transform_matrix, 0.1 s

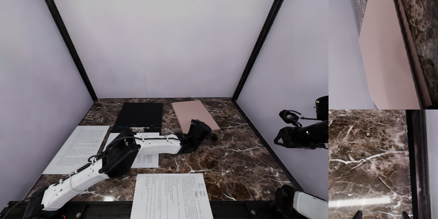R 198 -468 168, 41 -3 -91, -9 -100 0, 38. L 383 -179 49, 88 -30 -37, -34 16 -93, 84. Camera -87 1 582, 76 0 -64, 0 -100 -1
right matrix: 0.908 -0.087 0.409 0.198 -0.081 -0.996 -0.033 -0.468 0.411 -0.003 -0.912 0.168; gripper: 0.038
left matrix: -0.344 -0.339 0.876 0.383 -0.938 0.163 -0.305 -0.179 -0.039 -0.927 -0.374 0.049; gripper: 0.084

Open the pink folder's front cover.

right matrix: 0.908 -0.086 0.410 0.198 -0.081 -0.996 -0.031 -0.468 0.411 -0.005 -0.912 0.168
left matrix: -0.327 -0.331 0.885 0.388 -0.944 0.154 -0.292 -0.174 -0.040 -0.931 -0.363 0.049; gripper: 0.085
